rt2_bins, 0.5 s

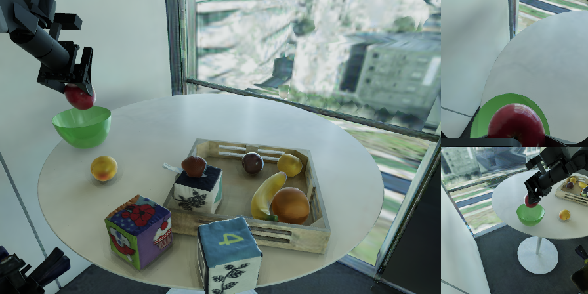R 514 287 162, 66 34 -67, 46 -89 0, 67. Camera 156 -405 402, 72 47 -50, 56 -83 3

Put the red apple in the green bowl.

0 134 132 80 119 144 129 78
